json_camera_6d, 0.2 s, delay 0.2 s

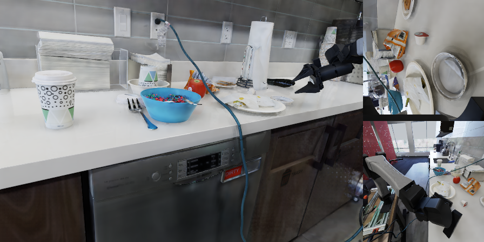R 443 -133 904, -89 28 36, 40 87 29, 45. Camera 234, 8 -93 -35
{"arm": {"position": [0.443, -0.133, 0.904], "rotation": [0.235, -0.402, 0.885, 0.398, 0.870, 0.290], "gripper": 0.045}}

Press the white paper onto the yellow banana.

{"arm": {"position": [0.438, -0.130, 0.901], "rotation": [0.210, -0.412, 0.887, 0.445, 0.848, 0.288], "gripper": 0.045}}
